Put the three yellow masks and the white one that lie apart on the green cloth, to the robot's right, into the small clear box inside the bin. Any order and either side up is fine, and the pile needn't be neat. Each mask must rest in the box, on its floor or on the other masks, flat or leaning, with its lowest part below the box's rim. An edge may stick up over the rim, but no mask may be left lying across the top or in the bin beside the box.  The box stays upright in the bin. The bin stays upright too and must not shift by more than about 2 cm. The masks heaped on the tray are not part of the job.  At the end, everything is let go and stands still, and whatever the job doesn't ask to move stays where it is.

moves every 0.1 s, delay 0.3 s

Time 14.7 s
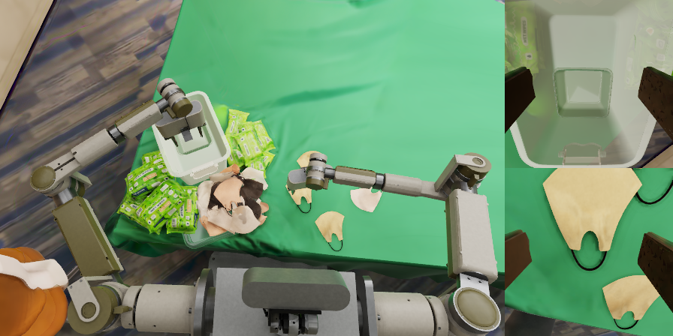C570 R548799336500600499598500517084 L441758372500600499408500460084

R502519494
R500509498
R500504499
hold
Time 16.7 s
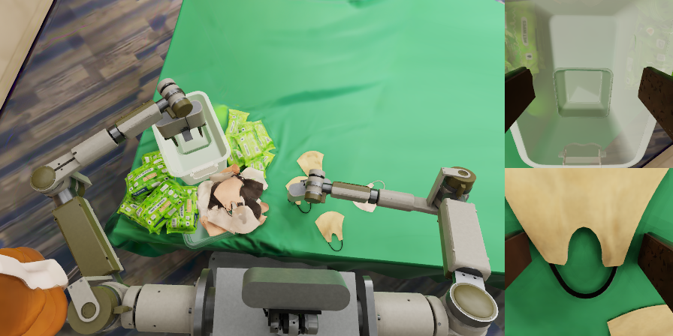C570 R549817330500600498599500517081 L441758372500600499408500460084

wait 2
R500496500
R499492500
R484493506500520500500
R469496513500539500500
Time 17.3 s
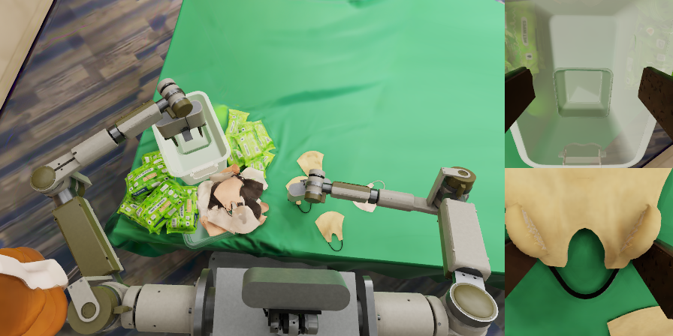C570 R549817331500600498599500517076 L441758372500600499408500460084

R462498514500542500500
R462499513500543500500
R477503507500524500500
R492506501500504500500
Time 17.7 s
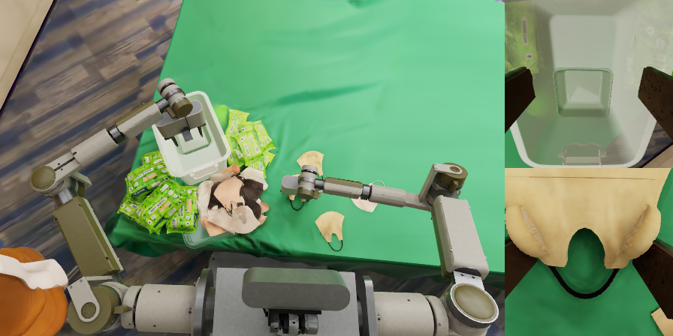C570 R539816335500600498595500470076 L441758372500600499408500460084

R498504499500500500509
R500500500500500500509
hold
hold
